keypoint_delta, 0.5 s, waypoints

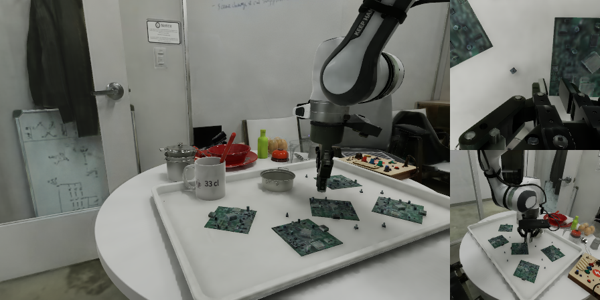R 241 260 629, 0 100 3, -24 3 -97, 18. Camera 305, 0 25 97, 100 2 0

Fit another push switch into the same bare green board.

R450483457501502488503499496
